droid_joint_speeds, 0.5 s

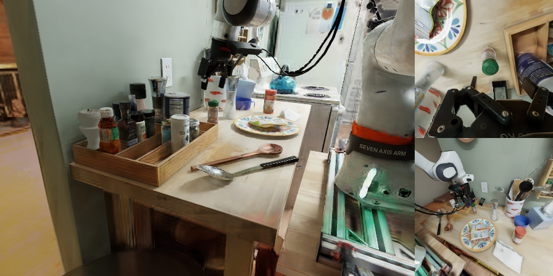R joints 15 -9 -29 -145 -6 151 4, 494 -116 162, 21 -3 -98, 27 96 3, 88. Camera 109 649 293, 43 -83 -35, -88 -47 3

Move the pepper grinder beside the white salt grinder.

[0.14, 0.10, 0.06, 0.20, 0.13, -0.02, -0.15, 0.00]
